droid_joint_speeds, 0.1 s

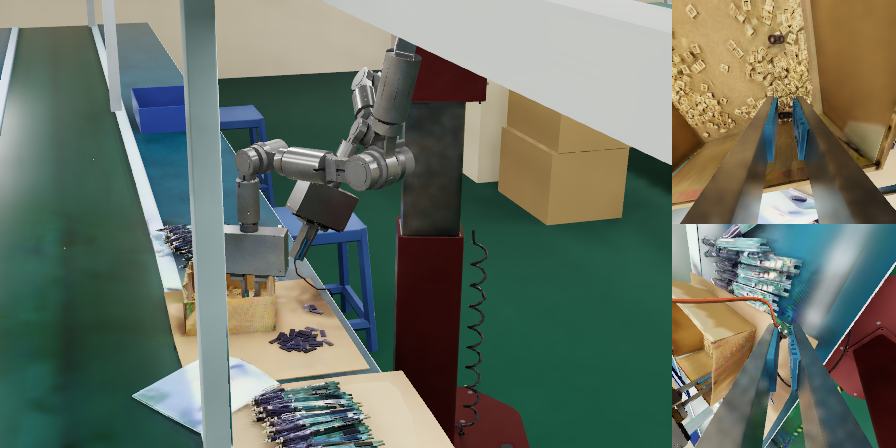R joints 124 -94 -14 75 6 -65 -19, 264 -15 62, 43 22 -87, -70 -53 -48, 8. L joints -101 -96 130 -72 -3 84 56, 341 223 39, 0 0 -100, -99 11 0, 13. Torso joints 272. Base. Camera 132 1939 845, 2 -94 -34, -100 -3 0

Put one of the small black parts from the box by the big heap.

[0.00, 0.00, 0.00, 0.00, 0.00, 0.00, 0.00, 0.97, -0.05, -0.13, -0.13, -0.73, 0.09, 0.85, -0.24, 0.90, 0.000, 0.000, 0.000, 0.00]
